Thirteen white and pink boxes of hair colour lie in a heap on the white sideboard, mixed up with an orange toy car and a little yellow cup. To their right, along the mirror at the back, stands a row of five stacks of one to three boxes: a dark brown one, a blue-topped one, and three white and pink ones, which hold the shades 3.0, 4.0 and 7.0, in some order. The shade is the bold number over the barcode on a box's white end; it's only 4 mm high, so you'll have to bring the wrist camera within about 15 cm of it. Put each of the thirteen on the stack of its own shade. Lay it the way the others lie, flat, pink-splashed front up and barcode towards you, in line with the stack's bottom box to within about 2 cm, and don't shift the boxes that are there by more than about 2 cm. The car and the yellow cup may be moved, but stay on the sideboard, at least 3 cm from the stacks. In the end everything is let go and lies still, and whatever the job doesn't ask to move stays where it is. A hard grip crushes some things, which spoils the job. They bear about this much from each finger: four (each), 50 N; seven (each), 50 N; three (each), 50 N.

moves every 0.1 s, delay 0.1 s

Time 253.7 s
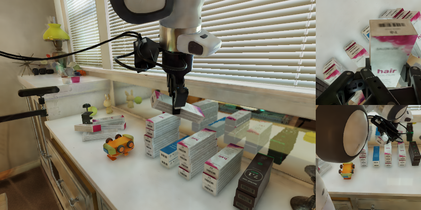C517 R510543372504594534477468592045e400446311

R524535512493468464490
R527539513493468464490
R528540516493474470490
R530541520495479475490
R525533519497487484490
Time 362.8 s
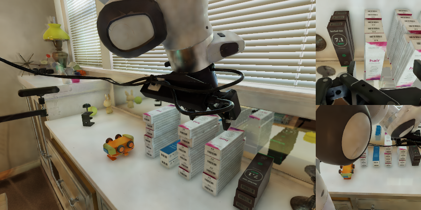C517 R529548353533588534429499571087e401446309

hold
R495500501499497499500
R491499503497493498500
R479498509494483494500
R468496515491475490500
R454495521489466487500
R445493524488462484500
R440493524487459483500
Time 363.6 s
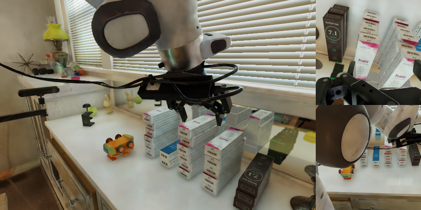C517 R522548357532589532413515546087e397445307

R438494523487457482500
R437496522487457482500
R438498522488456482500
R439501522488456483500
R439503522488456483500
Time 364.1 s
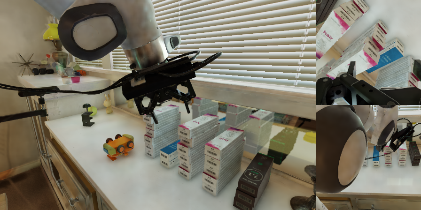C517 R503548366532590531407536491087e388444299

R441505522487457482500
R441507522487457482500
R442510522488456482500
R443511522488456483500
R444513521488456483500
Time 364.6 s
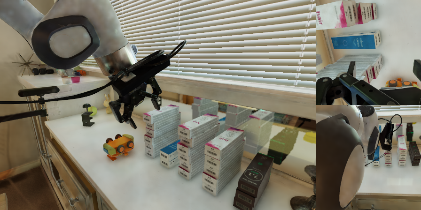C517 R486553375532590530435544439087e382444293

R445514521487456483500
R446517521487456483500
R447518521488456483500
R448521521488457484500
R449522520488457484500
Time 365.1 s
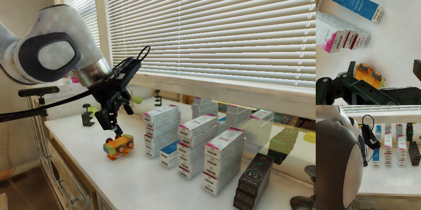C517 R469560383533589530486536408087e380444293

R451525520487457484500
R453528520487456484500
R456531519486457485500
R458533518486458485500
R463530516488462487500
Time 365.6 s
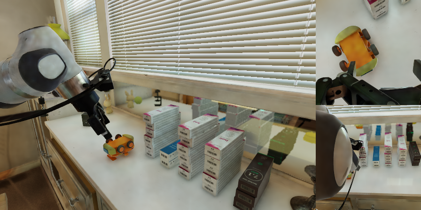C517 R452570391535589530542514410087e380443299

R467528515490467490500
R476520513493476493500
R482513512496482496500
R488506511499489498500
R491503508501494500500
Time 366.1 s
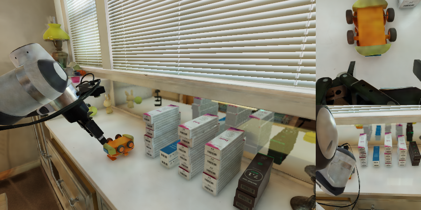C517 R445578393535589530569497427087e382443308

R493501506502497501500
R493500505502498502500
R492500505503498502500
R492500504503498502500
R493500503
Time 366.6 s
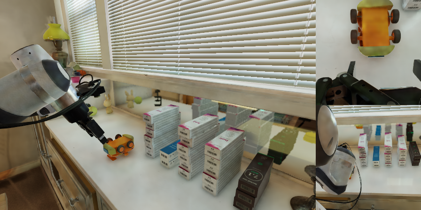C517 R444578395535588531570498429087e383443309

R496500501
R497500500
R498500499
R499500499
R499501498
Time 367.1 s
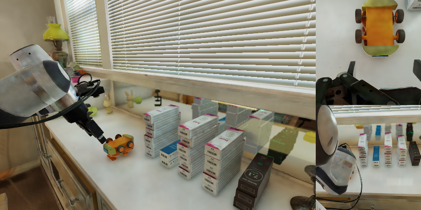C517 R443578395533588533571499430087e383443310

R499501498
hold
hold
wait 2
R503506503499501500500
R506512506498501501500
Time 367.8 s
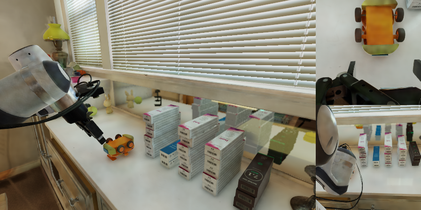C517 R442578395533588532571499429087e385444311

R513524512497501502500
R520535518496502503500
R523541521497502502500
R523543522498501502500
R520536521
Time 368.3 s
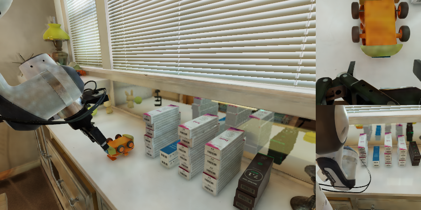C517 R445587397531590530570499429087e394446317

R517529519
R514517515
R511508512
R509502509
R508500507500501497500
